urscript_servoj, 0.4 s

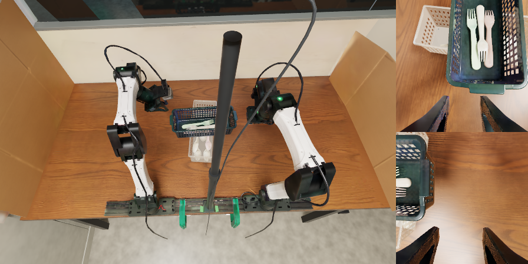R joints 11 77 82 -70 -1 9, 300 -196 243, 39 8 -92, 5 -100 -7, 43. L joints 3 111 117 -91 39 91, 377 178 247, 9 -60 -79, -100 -6 -7, 32. Camera -199 46 985, 51 -1 -86, -3 -100 -1
servoj([0.1906, 1.3362, 1.4314, -1.2166, -0.0234, 0.1493]) # right
rq_move(136) # right
servoj([0.0606, 1.9415, 2.0453, -1.5969, 0.6725, 1.5948]) # left
rq_move(166) # left

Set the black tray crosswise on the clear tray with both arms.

servoj([0.1848, 1.3345, 1.4389, -1.2128, -0.0269, 0.1410]) # right
rq_move(134) # right
servoj([0.0634, 1.9371, 2.0418, -1.5949, 0.6725, 1.5963]) # left
